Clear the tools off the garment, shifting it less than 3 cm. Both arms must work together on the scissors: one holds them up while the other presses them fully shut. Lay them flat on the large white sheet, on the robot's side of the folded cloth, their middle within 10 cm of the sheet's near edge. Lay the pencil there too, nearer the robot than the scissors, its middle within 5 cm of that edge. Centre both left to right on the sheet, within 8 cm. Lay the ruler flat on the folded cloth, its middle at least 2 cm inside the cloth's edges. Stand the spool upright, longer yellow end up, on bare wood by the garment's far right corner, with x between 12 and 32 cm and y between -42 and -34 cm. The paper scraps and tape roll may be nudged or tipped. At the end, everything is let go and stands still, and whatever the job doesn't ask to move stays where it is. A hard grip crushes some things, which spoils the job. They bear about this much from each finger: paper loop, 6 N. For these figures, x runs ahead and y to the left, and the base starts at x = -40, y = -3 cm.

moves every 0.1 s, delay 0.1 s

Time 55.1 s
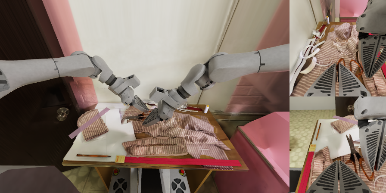C534 R498614352439579504506500600001e616522304 L503611375566576501503498400006e399519310 E500536

R503500503
R503501504
R503501504
R503501502
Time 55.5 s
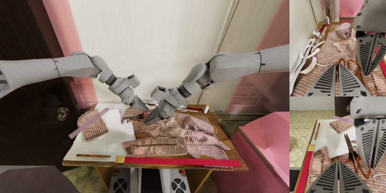C534 R499614354438579504506500600001e616522303 L503611375566576501503498400006e399519310 E500536

R503501502
R504501503
R504501504500501500500
R503501503
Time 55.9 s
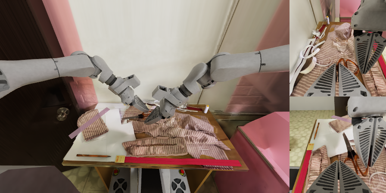C534 R500614355438579504507500600001e616522303 L503611375566576501503498400006e399519310 E500536

R503500503
R503500505
R503501504
R502500505
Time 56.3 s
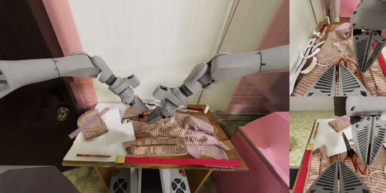C534 R501614356438579504507501600001e616522303 L503611375565576501503498400006e399519310 E500536

R500500500
hold
hold
hold
